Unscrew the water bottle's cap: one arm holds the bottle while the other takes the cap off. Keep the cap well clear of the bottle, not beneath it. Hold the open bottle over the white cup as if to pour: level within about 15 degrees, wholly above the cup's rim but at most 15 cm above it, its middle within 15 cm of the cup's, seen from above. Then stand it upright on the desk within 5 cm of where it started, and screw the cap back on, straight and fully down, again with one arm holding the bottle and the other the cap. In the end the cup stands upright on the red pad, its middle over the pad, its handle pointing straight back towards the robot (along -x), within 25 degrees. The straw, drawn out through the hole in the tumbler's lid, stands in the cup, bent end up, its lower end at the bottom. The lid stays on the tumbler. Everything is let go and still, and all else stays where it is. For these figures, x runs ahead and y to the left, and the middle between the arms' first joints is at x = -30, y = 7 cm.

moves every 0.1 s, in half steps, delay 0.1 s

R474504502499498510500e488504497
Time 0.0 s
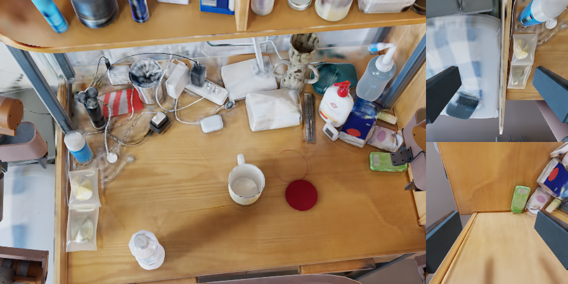C568 R606776345502600500492500600078e624761291 L396774345499600498599501510078e396754286

R403508501499496534500e457514490 L506502499
R322502495498496564500e421522481 L506502497
R274478487494498584500e398524470 L504502498
R273448479490500587500e393520468 L504502498
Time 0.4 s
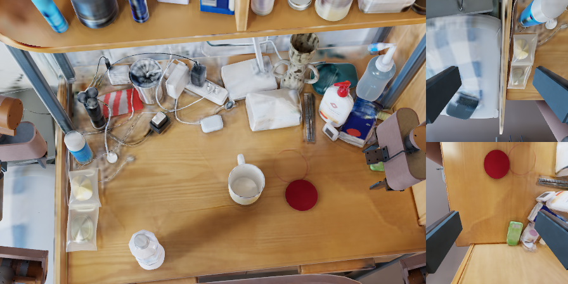C568 R574775344462592498490497599078e614763288 L396774345499600498599501510078e396754286

R309432478489500577500e404512469 L504502498
R383446483491500551500e436506480
R455476492496500522500e471502491
R490494499
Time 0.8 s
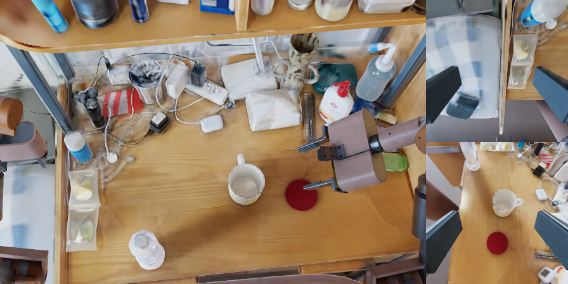C568 R546764341429570494490499600078e600765284 L396774345499600498599501510078e396754286

hold
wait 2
L512498501500502500500e502500502
L542492502500510498500e505496507
L580482504501522494500e513494515
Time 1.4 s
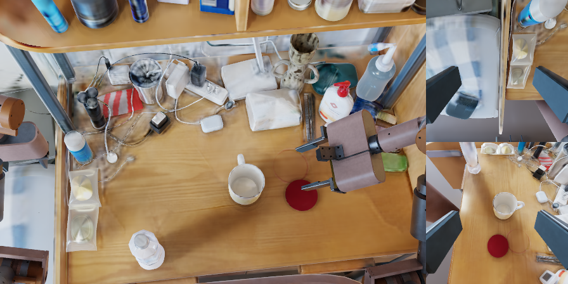C568 R547765341429570494490499600078e599765283 L400774345500600498600500508078e397753287

L615474497501532494500e518490524
L640470483501540494500e523486528
L654466464499548494500e529484533
L654466442496552498500e533480535
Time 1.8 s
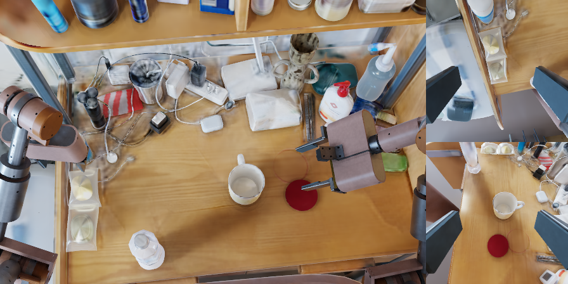C568 R547765341429570494491499600078e599765283 L428768342504600496598495481078e401751292

L646468421494554501500e535478535
L625472405494556503500e537478536
L600476397493556507500e535478531
L574482396495552512500e535478529
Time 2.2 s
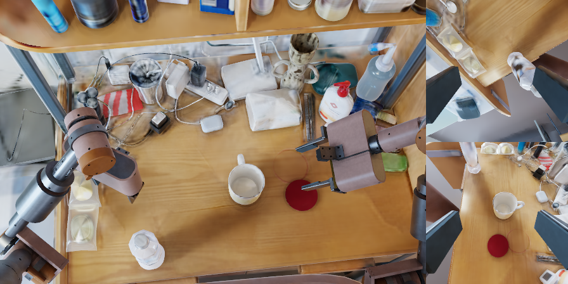C568 R547765341429570494491499600078e599765283 L455762323499600490584495446078e408747298

L551486404495546512500e532480525
L530492418495538512500e526482521
L516494441497528510500e519486514
L507496467499518506500e513492509
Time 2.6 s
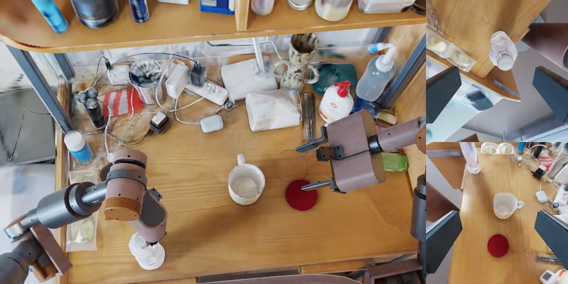C568 R547765341429570494491500600078e599765283 L462760307489599488568499427078e413743302

L501498488500508502500e506496503
hold
hold
hold
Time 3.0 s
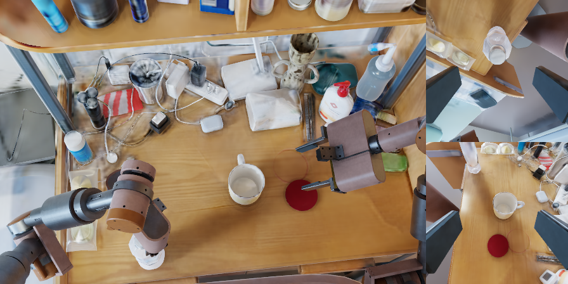C568 R547765341429570494491500600078e599765284 L463760304487599489564500423078e414743303

hold
R486500499500494502500e500498504
R443500491503480508500e501496508
R390502476504462518500e501494514
R347506456501450528500e498490520
R325514433495448534500e498488524
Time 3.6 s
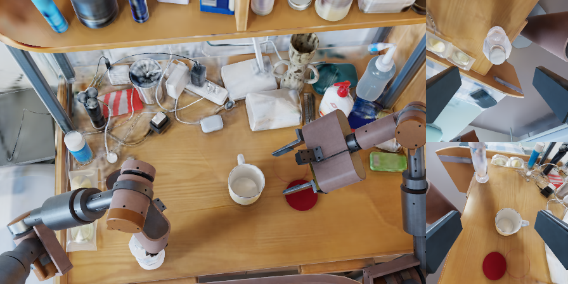C568 R526765336424561477467495594078e599764286 L463760304487599489564500423078e414743303

R321524413489452535500e497486528
R334540406483460533500e495486528
R354556412477474526500e493484529
R380574428474488518500e493484528
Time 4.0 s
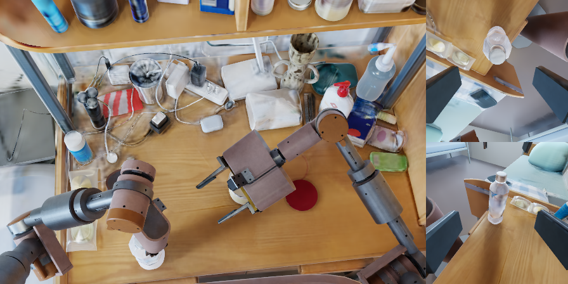C568 R490771318421536449443491582078e598761291 L463760304487599489564500423078e414743303

R408588449477498510500e494486524
R435590470484506502500e494488520
R459580484488508497500e495492514
R480554494494506497500e497494510
